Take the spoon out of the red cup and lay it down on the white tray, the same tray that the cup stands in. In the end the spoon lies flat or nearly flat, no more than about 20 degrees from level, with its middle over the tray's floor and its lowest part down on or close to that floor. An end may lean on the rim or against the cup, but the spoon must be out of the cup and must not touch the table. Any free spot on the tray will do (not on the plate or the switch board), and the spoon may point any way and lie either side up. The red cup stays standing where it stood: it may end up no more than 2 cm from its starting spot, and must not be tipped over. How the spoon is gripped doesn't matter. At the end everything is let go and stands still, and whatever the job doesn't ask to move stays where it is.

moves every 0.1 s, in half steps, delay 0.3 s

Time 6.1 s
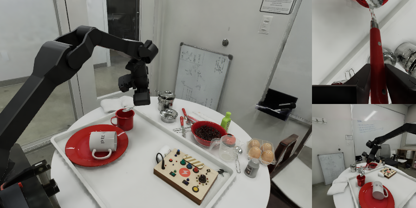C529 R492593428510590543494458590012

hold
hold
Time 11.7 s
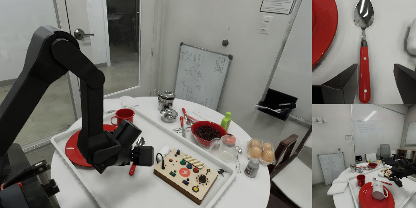C529 R485624374525568569597481484036

R498494496
hold
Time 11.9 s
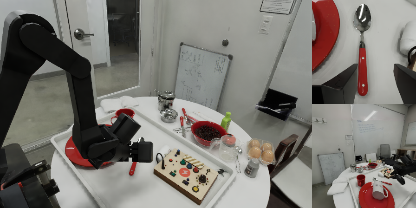C529 R484618371525568569597481484036

hold
hold
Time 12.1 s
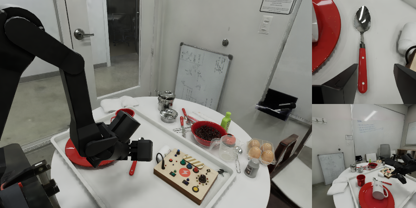C529 R484617371525568569597481484036

hold
hold
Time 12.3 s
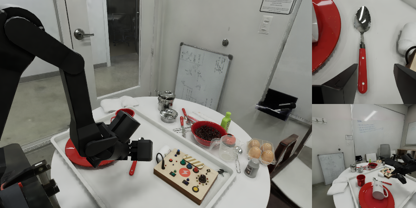C529 R484617371525568569597481484036

hold
hold
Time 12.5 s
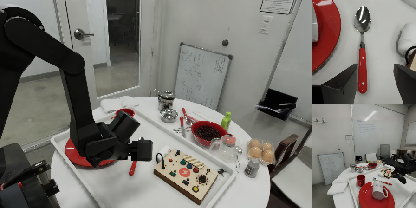C529 R484617371525568569597481484036

hold
hold
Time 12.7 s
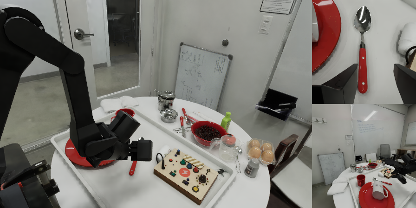C529 R484617371524568569597481484036

hold
hold
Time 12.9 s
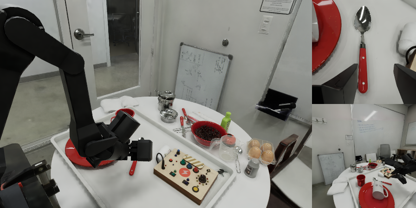C529 R484617371524568569597481484036

hold
hold
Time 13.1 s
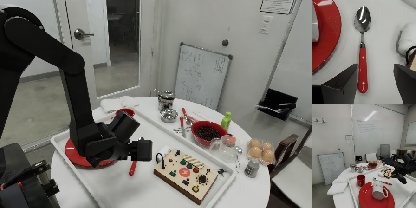C529 R484617371524568569597481484036

hold
hold
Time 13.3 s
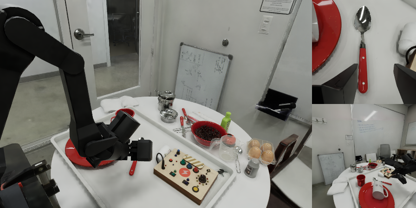C529 R484617371524568569597481484036

done
